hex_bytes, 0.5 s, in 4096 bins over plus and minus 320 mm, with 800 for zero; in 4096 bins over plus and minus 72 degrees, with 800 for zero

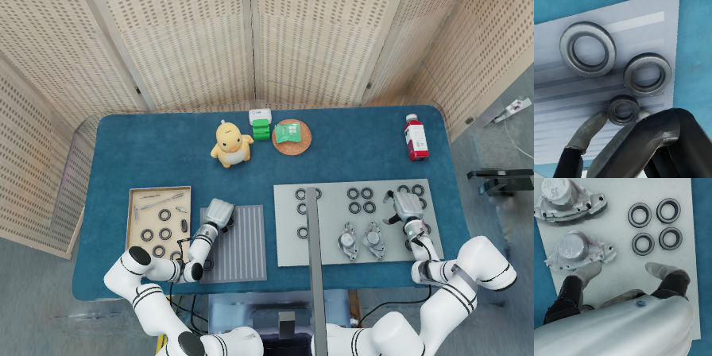R 403 1231 355, -25 97 3, 12 0 99, 55, tips 24 92 124, 19 137 143, -2 80 88, -16 86 79, -35 85 78. L -135 1326 344, 31 95 -4, 15 0 99, 36, tips -9 89 121, 5 119 152, 10 74 84, 22 85 73, 39 88 65. Camera 1342, 0 93 36, 100 0 0

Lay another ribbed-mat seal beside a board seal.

8008008008008008006CA8008008008008008008008008008008008008008008007B78027188048007FEADB800800800800800800800800800800800800800800800
